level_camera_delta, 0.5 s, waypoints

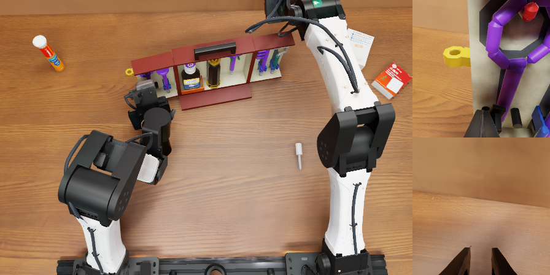R 175 713 597, -11 71 70, 99 -1 16, 20. L -163 833 411, -28 27 92, 96 -1 29, 0. Camera 919, 0 95 32, 100 0 0

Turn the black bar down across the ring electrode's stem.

R500500500500500500499 L520507506501502498500
